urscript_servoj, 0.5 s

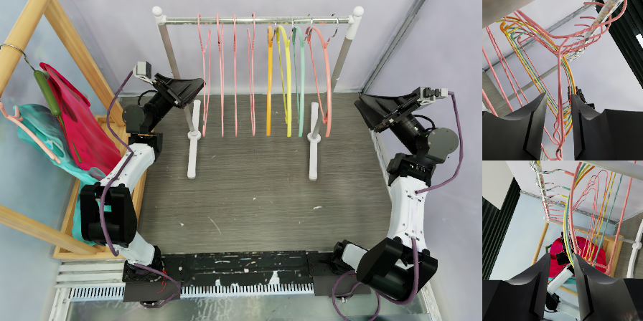R joints -28 70 58 39 -61 101, 336 -291 437, 79 57 22, 31 -7 -95, 31. L joints -7 96 68 61 39 -88, 436 123 406, 59 -70 41, -54 4 84, 31. Camera -86 28 947, 46 -2 -89, -3 -100 1
servoj([-0.4913, 1.2150, 1.0135, 0.6802, -1.0579, 1.7619]) # right
rq_move(163) # right
servoj([-0.1138, 1.6831, 1.1902, 1.0585, 0.6889, -1.5446]) # left
rq_move(165) # left

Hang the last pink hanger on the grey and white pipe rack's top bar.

rq_move(162) # right
servoj([-0.0492, 1.6556, 1.1323, 1.1232, 0.7484, -1.5889]) # left
rq_move(161) # left
